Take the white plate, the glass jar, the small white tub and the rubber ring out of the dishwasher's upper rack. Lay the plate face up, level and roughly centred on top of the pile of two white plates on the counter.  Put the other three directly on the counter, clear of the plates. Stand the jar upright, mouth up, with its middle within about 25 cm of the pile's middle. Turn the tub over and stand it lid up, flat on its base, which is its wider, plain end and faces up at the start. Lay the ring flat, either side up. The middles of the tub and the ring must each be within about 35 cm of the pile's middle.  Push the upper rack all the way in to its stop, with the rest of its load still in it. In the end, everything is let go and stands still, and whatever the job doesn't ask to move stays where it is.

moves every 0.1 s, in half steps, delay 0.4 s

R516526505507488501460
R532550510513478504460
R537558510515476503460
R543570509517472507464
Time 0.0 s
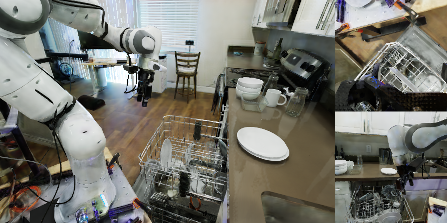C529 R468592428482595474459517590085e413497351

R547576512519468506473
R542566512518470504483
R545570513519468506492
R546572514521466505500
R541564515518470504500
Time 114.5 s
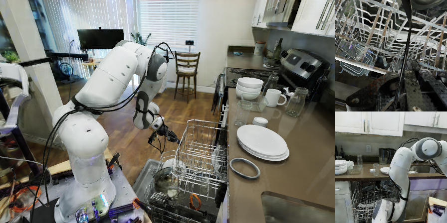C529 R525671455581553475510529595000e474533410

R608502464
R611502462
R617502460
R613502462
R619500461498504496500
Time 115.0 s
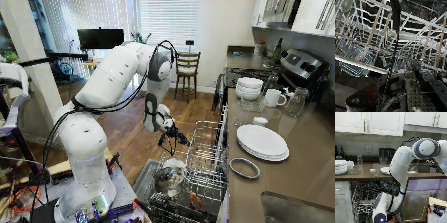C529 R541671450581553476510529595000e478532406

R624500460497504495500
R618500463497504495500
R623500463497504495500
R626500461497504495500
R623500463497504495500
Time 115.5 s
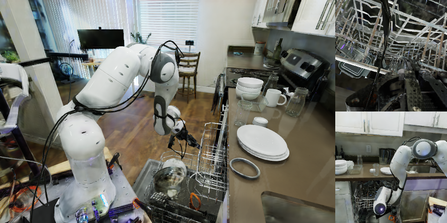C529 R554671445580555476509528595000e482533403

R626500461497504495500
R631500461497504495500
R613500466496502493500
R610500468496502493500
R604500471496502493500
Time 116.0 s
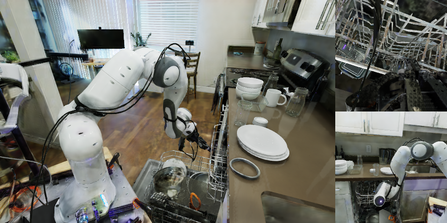C529 R571671440580555476509528595000e487536399

R588500479497502495500
R582500480497502495500
R577500483499502494500
R570500484499502494500
R567500486499502494500
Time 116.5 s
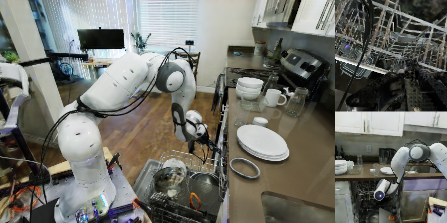C529 R585671435580555475510529595000e492539396

R563500487497500495500
R560500489497500495500
R554500490497500495500
R552500491499500494500
R552500491499500494500
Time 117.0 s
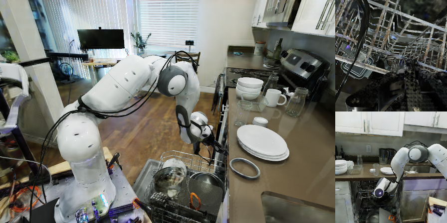C529 R592671432580555475510529595000e494541394

R554500490
R550500492
R545500495
R540500495
R537500497
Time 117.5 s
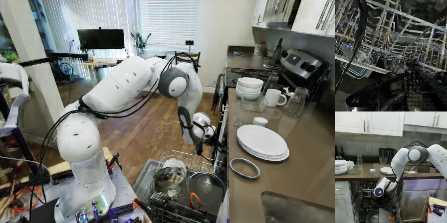C529 R595671431580555475510529595000e495543393

R535500498
R531502499
R527502500
R523502501
R520502503
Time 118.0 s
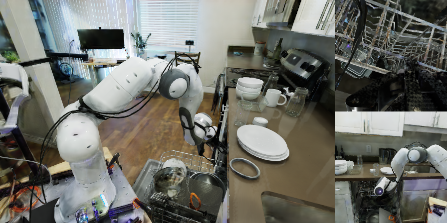C529 R597671430580554475510529595000e496544393

R515502503
R512502505
R512502505
R512502505
R512502505
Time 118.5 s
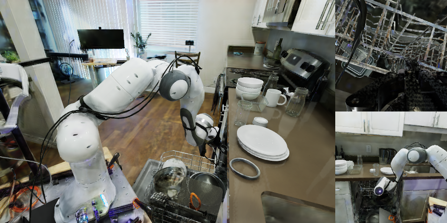C529 R599671430581553474511529595000e496545393

R512502505
R512502505
R512502505
R512502505
R512502505
R512502505
R485494515499500498540
R457488522499500498540
R434480530499500498540
R411468537501502497540
R391458541501502497540
R385452539501502497540
R399458528501504497540
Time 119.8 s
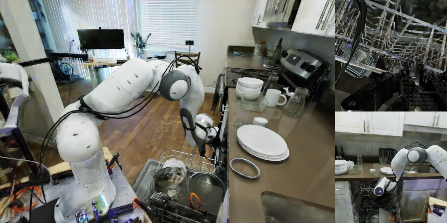C529 R599671430580554474510530595017e496544393

R409460520504504498538
R417466514504504498529
R422468511504504498520
R427470511502504499511
R430472512
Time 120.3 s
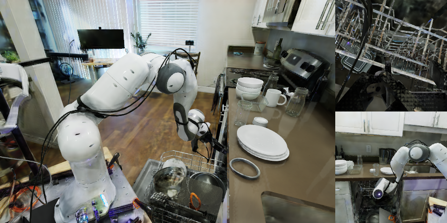C529 R588667436581553475509531595060e492539395

R434474512
R438476512
R440478511
R442478510504504498500
R444478509504504498500
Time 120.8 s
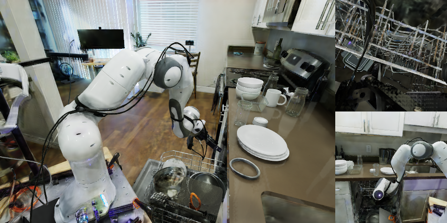C529 R581665438581553475509531595085e489535396

R450480508504504498500
R454482506504506498500
R458484506504506498500
R458484506
R459484508
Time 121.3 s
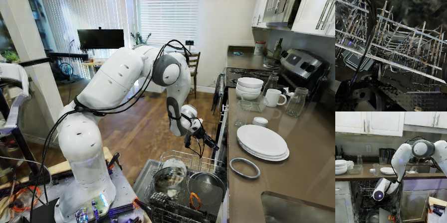C529 R578663439581553475509531595085e487533396

R459484508
R465486507
R477488503
R488494499
R498498496
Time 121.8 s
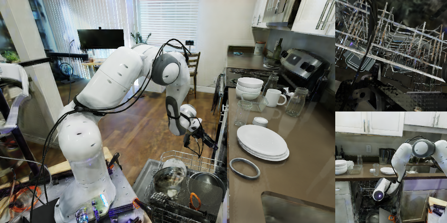C529 R576663439581553474510530595085e486532396

R504502495
R505504497
R506504499
R506506499
R506506499
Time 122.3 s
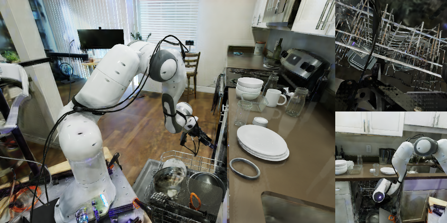C529 R572660440581553474512529595085e484530397

R504506500
R504506503
R502506504
R503504505
R503504505
R503504505
R503504505
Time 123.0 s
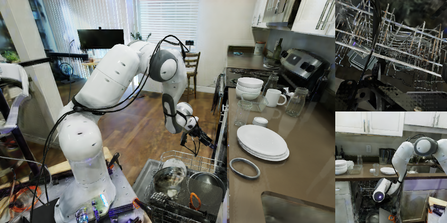C529 R572660439581553474512529595085e484530396

R503504505
R502504504
R502504504
R501502502
R499502503
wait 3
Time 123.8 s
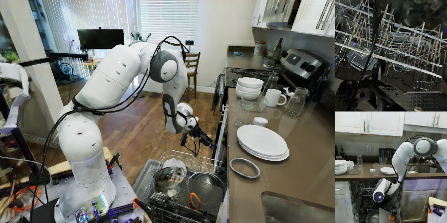C529 R572661439581553474512529595085e485530396

done
